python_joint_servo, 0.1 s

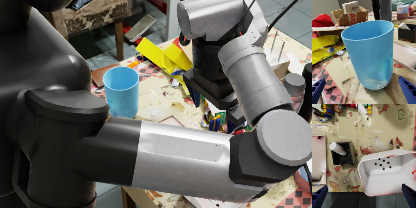R joints -74 -57 41 -116 -82 106 -18, 355 -156 238, 17 1 -98, 0 -100 -1, 103. L joints 36 60 -22 -108 19 -41 90, 244 244 109, 80 -58 -12, -60 -78 -17, 103. Camera -103 -550 875, 42 56 -71, 80 -60 0
right.servo_j([-1.284, -0.988, 0.724, -2.024, -1.438, 1.845, -0.317])
right.gripper.move(0.103)
left.servo_j([0.630, 1.053, -0.380, -1.880, 0.332, -0.723, 1.563])
left.gripper.move(0.103)

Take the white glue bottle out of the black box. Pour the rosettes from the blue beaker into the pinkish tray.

right.servo_j([-1.289, -0.998, 0.734, -2.026, -1.442, 1.837, -0.313])
left.servo_j([0.592, 1.099, -0.415, -1.890, 0.327, -0.685, 1.509])
